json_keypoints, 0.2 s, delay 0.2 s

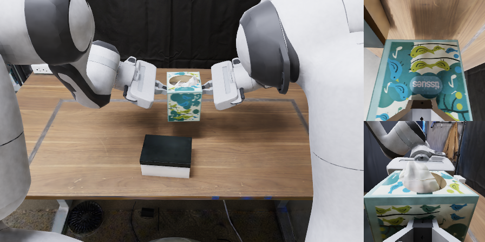R 574 -83 209, 6 93 -36, 100 -5 5, 0. L 574 48 206, 1 -93 -37, 100 1 0, 0. Camera -103 17 715, 72 -3 -69, -2 -100 3
{"right": {"points": [565.7, -194.2, 252.0, 563.5, -82.0, 208.3, 583.5, -83.0, 209.2]}, "left": {"points": [573.6, 159.9, 250.5, 584.4, 48.3, 206.5, 564.4, 48.2, 206.4]}}

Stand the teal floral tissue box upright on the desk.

{"right": {"points": [600.6, -196.8, 159.3, 590.1, -85.7, 114.1, 610.1, -85.6, 114.1]}, "left": {"points": [600.5, 136.2, 157.3, 610.6, 25.0, 112.1, 590.6, 25.0, 112.2]}}
